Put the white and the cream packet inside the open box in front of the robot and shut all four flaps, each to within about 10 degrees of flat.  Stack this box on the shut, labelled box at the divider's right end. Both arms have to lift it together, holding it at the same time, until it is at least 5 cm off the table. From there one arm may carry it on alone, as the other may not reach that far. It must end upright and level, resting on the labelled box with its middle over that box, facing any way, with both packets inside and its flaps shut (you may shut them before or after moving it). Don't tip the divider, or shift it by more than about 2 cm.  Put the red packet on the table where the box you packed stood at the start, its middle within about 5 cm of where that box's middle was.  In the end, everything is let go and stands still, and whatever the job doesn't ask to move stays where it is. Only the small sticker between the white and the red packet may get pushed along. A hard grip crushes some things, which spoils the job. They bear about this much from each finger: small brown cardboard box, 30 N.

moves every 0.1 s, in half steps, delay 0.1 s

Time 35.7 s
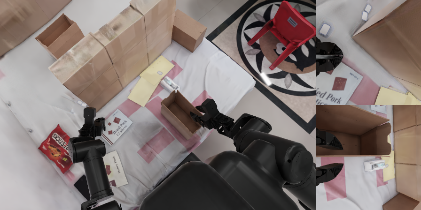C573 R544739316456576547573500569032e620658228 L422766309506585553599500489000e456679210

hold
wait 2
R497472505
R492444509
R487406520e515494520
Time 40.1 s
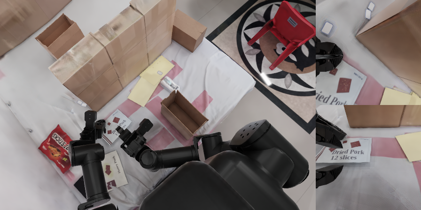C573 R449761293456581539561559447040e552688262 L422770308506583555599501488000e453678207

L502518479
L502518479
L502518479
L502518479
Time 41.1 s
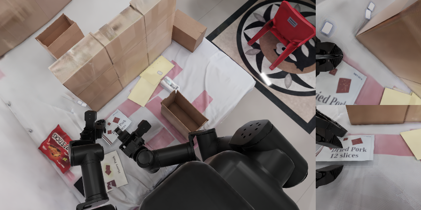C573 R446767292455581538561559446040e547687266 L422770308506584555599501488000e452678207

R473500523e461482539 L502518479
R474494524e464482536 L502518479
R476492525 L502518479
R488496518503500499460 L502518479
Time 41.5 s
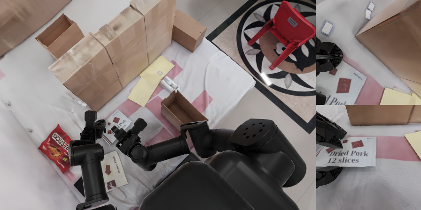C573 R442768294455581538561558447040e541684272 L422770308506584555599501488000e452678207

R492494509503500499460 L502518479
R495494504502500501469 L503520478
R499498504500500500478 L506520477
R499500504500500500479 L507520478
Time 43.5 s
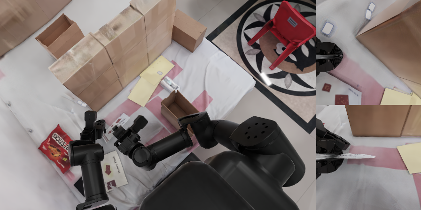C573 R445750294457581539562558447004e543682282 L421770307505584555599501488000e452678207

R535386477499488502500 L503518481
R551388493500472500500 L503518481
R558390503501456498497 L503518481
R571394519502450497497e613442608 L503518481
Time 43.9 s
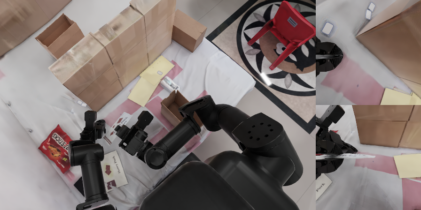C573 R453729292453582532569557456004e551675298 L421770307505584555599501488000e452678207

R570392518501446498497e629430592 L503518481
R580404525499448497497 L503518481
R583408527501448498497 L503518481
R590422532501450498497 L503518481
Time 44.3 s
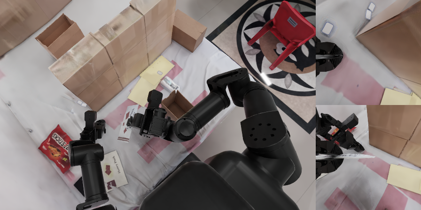C573 R467713294448584514582554481004e572662315 L421770307505584555599501488000e452678207

R595436535501452498497 L503518481
R603454541504454498497 L503518481
R609468542504456498497 L503518481
R617484545503458495497 L503518481
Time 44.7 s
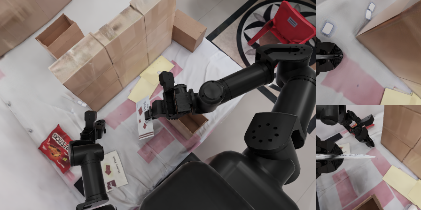C573 R490701299449585492584552516004e602632320 L421770307505584555599501488000e452678207

R622492549503458495497 L503518481
R624496548503458495497 L503518481
R625496551503458495497 L503518481
R616496547503460495497 L503518481
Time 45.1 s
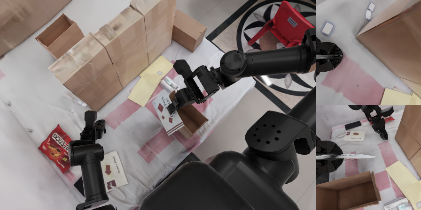C573 R515700306456587476576550543004e616614314 L421770307505584555599501488000e452678207

R608496544503462495497 L503518481
R580496532502472497497 L503518481
R554496527502484497497 L503518481
R525496512501492498497 L503518481
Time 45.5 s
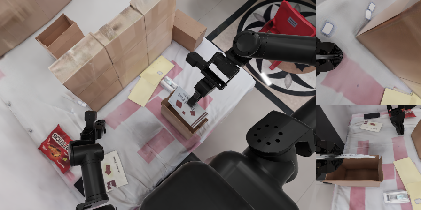C573 R534699313465588468564547560004e619609311 L421770307505584555599501488000e452678207

R507498507 L503518481
L503518481
L503518481
L503518481
L503518481
L503518481
L503518481
L503498481
L503476481
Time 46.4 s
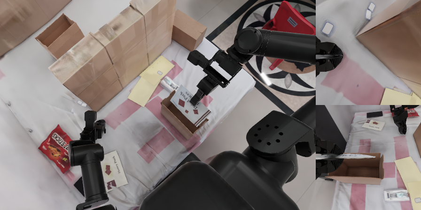C573 R536699314466588467563547562004e619609311 L422770307506584554599501489000e452678206

L502460489
L501448503
L499470502e481498482
L497490501e483496489
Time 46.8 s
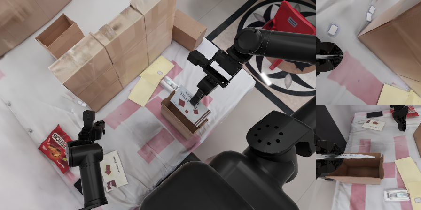C573 R536699314467588467563547562004e619609311 L422764305506585552599500489000e451680202

L495500497
hold
hold
hold
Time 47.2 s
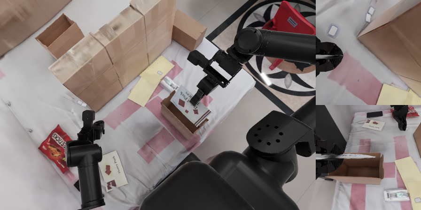C573 R536699314467588467563547562004e619609311 L422763305506585552599500489000e450679201

L504500498501500498500e502504494
L522504493503498495500e516514484
L543508486507494493500e536526469
L560512475509492490500e556536453
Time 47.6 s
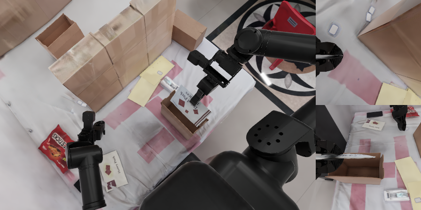C573 R536699314467588467563547562004e619609311 L424763304506584554599499490000e452681199

L561512459511486488500e572540443
L551512438509480487500e584540429
L535512413507474490500e595534420
L516512387503470492500e603524412
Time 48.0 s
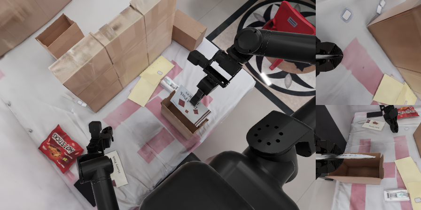C573 R536699314467588467563547562004e619609311 L434765295506580560600493500000e466688187

L496514362499466497500e605512409
L481512342494464501500e602500410
L476510329491466503500e596488415
L473504332487470505500e585480425
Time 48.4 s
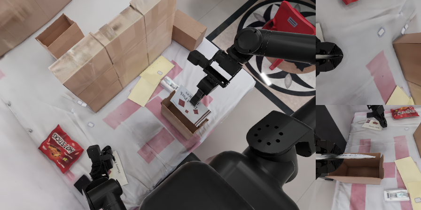C573 R536699314467588467563547562004e619609311 L432767267492580559597493523000e485690170

L476500346486474507500e571478437
L482496380488480507500e554478452
L491498424493488503500e533486472
L499498470e514494490
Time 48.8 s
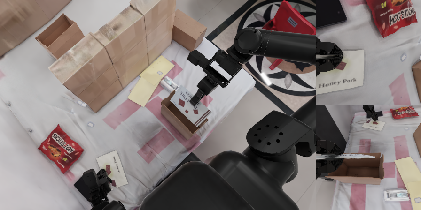C573 R536699314467588467563547562004e619609311 L427767240480585549592500539000e498686159

L501498496
hold
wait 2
R496522495501500498497
R490542491503500495497
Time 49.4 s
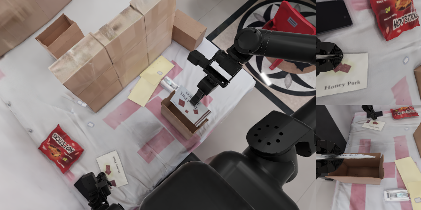C573 R536700314467589468563546562004e619609311 L427766238479585549592500540000e499686157

R488568482506500492497
R489582481507500490497
R491588477507500490497
R490588479507500490497
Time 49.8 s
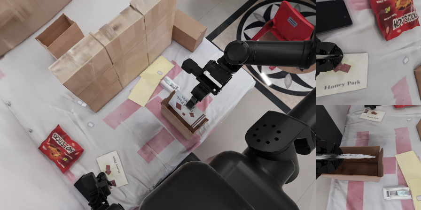C573 R533713313472592474566539564004e615615314 L427766238479585549592500540000e500686157

R492582480507500490497
R492578483507500490497
R494574484507500490497
R492574483506500492497
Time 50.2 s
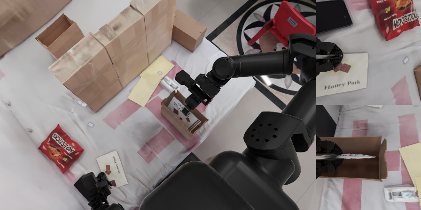C573 R531729310478595480568530567004e610625317 L427766238479585549592500540000e500686157

R493574486506500492497
R495574487507500490497
R496560488506500492497
R498546489502500494497
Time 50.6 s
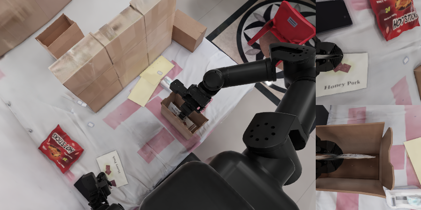C573 R529743308484597485569522568004e605634319 L427766238479585549592500540000e500686157

R501524496
R502510497
R503502499500502500525
R503502499500502500525
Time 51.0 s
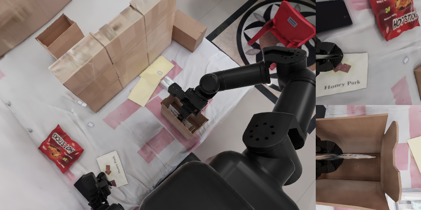C573 R528748307485598485570521568006e602638319 L427766238479585549592500540000e500686157

R504502498500500500521
R502502497500500500509
hold
hold
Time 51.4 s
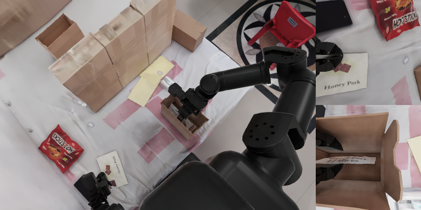C573 R529748307485598486570521568028e603637319 L427766238479585549592500540000e500686157

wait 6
R503472502
R507444504
R502436511
R499442509
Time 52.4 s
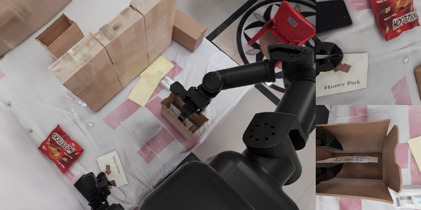C573 R530742307486598485571520568028e605634319 L427766238479585549592500540000e500686157

R498466506502500501540
R495486504502498501540
R496496502500498500539
R496498502500500500521
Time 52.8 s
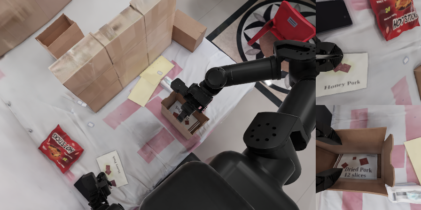C573 R531736308486598486570520568060e607630319 L427766238479585549592500540000e500686157

R496498502501500503509
R496498502
hold
hold
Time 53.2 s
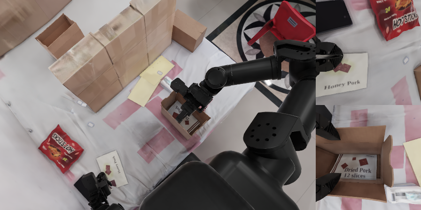C573 R530736308485598486570521568075e607630319 L427766238479585549592500540000e500686157

hold
R502472504
R506444506
R499420509502502501491
R497412505502502501491
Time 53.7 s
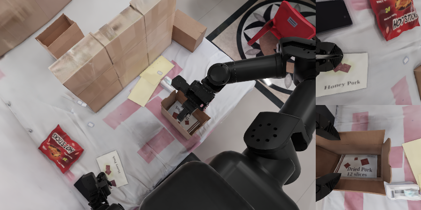C573 R531731308485598485570521568075e608627318 L427766238479585549592500540000e500686157

R465436481498504506493
R437462457496508509500
R412484431492510512500
R403496422491510513500
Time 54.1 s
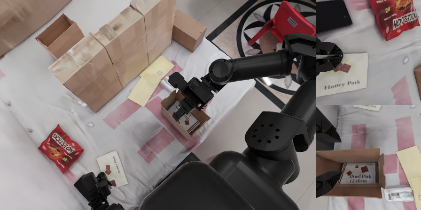C573 R522717304481597485573524564067e608625319 L427766238479585549592500540000e500686157

R401504414488510514500
R403506415489512512500
R406516417491512510500
R410526420492510512500
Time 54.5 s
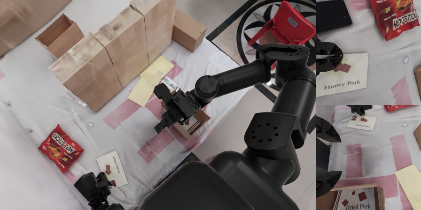C573 R504717291471594482575534556067e600635321 L427766238479585549592500540000e500686157

R413542425491510510495
R418552428491512510495e441594470
R422568433492512509491e443592459
R427576434492510509493
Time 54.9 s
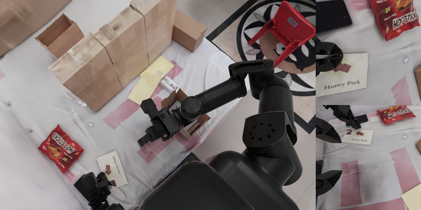C573 R483726274461590480576544547063e585655318 L427766238479585549592500540000e500686157

R428584439492510509491
R431590439493510507493
R429592440493510507491
R431590439493510507493
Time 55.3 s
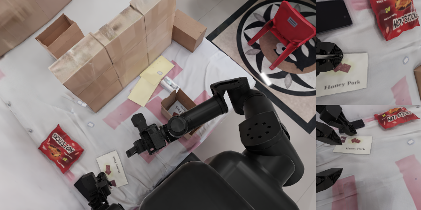C573 R467742262453585478576552539053e573669308 L427766238479585549592500540000e500686157

R436586445494510506492
R439582447496508507494
R455562463497506505494
R474546475497506501500
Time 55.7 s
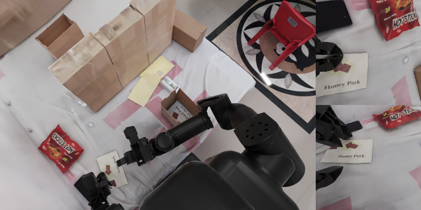C573 R455756252447582478575558533046e562678297 L427766238479585549592500540000e500686157

R488524492
R498508496
hold
hold
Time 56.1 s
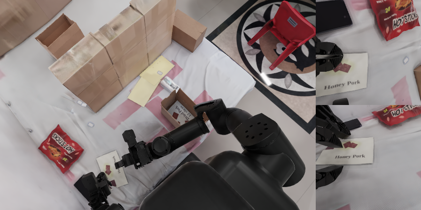C573 R451761249446581478575558530042e558680293 L427766238479585549592500540000e499686157

hold
L501500491
L503500481
L501512481
L498522489e471496471
L498526492e462498470
L500522490
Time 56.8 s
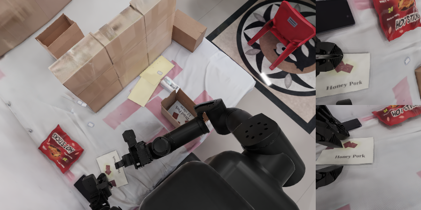C573 R451761249446581478575558530042e558680293 L427768236479584550592499540000e498685154

L504522491
L506524487e477496480
L506522487e477496480
L508520484
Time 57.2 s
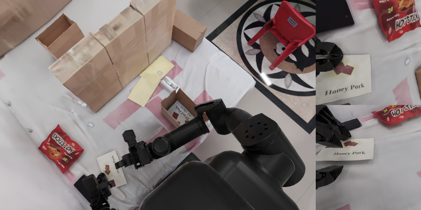C573 R451761249446581478575558530042e558680293 L426770237478583551592500540000e494685151

L510518485494500498500
L511518483495500497500
L511518483495500497500
L510518482495500497500
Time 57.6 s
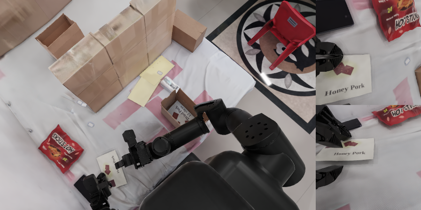C573 R451761249446581478575558530042e558681292 L426770237478583551592501540000e493684150

L510518482495498497500
L511518483495498497500
R494516491 L511518483495500497500
R490530483 L511518483495500497500
R486532478 L511518483495500497500
R482528480 L511518483495500497500
R475516483 L511518483495500497500
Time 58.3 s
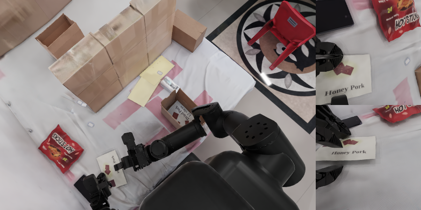C573 R449766247446581478575559530042e555682289 L426770237477583551592501540000e493684150

R471506485 L511518483495500497500
R469496489 L511518483495500497500
R471494490 L511518483495500497500
R485496494500500500460 L511518483495500497500
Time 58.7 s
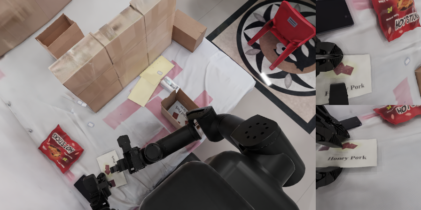C573 R444768244446581478576558530042e550682286 L426770237477583551592501540000e493684150

R491494496499500502460 L511518483495500497500
R492494497499498502467 L511518483495498497500
R494496498499500502480 L517520485494500494500
R494496498500500500481 L517520485494500494500
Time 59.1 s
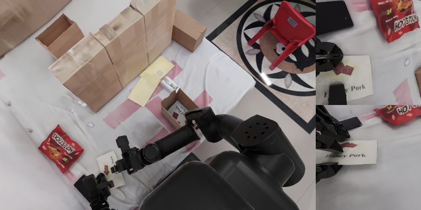C573 R443768243446581478575558531020e548682286 L425770237476583550592502540000e493684150

R494496498500500500481 L517518485496500495500
R496496499 L517518485496500495500
R496496499 L517518485496500495500
R496496499 L517518485496500495500
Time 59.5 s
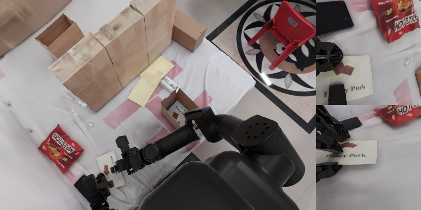C573 R443768243446582478575558531020e548682286 L425770236476583550592502540000e493685151

R496496499 L517518485496500495500
R496496499 L517518485496500495500
R496496499 L517518485496500495500
R496498499 L517518485496500495500
R496498499 L517518485496500495500
R499474502 L517518485496500495500
R503452502 L517518485496500495500
R509436504499500502483 L517520485494500494500
R514436507500500500489 L518522483494500494500
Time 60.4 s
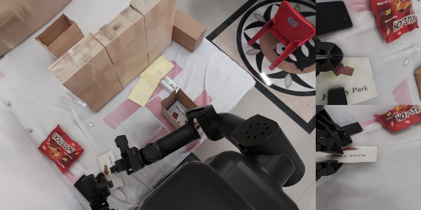C573 R443761243446581478575559531010e550681288 L425770236477583550592502540000e493684150

R521424512500502500493 L514514490
R522406510499500502495 L514514490
R530390516 L514514490
R540380522499498502500 L514514490
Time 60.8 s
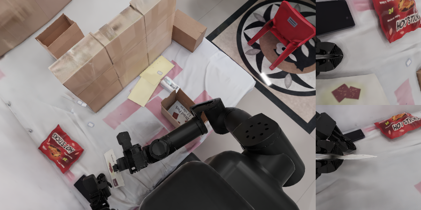C573 R449746246447582478576558531004e558679294 L426770236477584550592502540000e493684150

R550384536502494501500 L514514490
R555390544503488499497 L514514490
R558394554503486499497 L514514490
R558394556503486499497e558448554 L514514490
